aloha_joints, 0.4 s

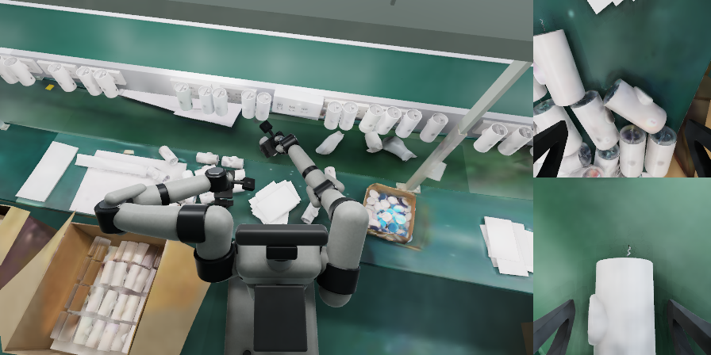R joints -31 -3 -29 -57 3 43 -21, 611 20 16, 45 40 -80, 67 -75 0, 75. L joints -54 73 -74 -141 -6 58 -57, 304 178 134, 0 -1 -100, -100 0 0, 89. Camera -184 31 1177, 48 0 -88, 0 -100 0
[-0.949, 1.273, -1.300, -2.466, -0.096, 1.012, -1.001, 0.99, -0.545, -0.059, -0.499, -1.000, 0.060, 0.742, -0.365, 0.84]

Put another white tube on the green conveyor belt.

[-0.949, 1.273, -1.300, -2.466, -0.096, 1.012, -1.001, 0.99, -0.546, -0.065, -0.497, -0.994, 0.054, 0.736, -0.363, 0.86]
